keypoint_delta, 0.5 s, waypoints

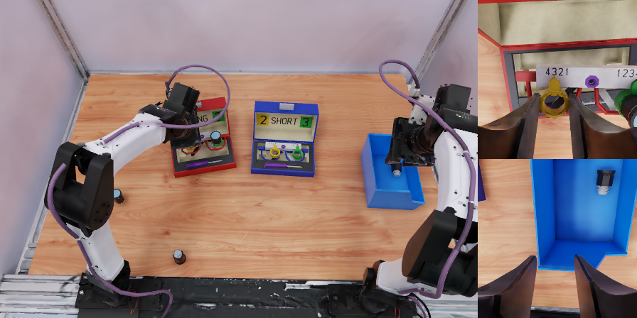R 372 763 469, -7 88 47, 99 13 -9, 40. L -156 850 586, 1 84 55, 99 -9 12, 29. Camera 942, -2 85 53, 100 2 0

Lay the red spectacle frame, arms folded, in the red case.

R541587542545512501555481505 L498524511479503497501501495
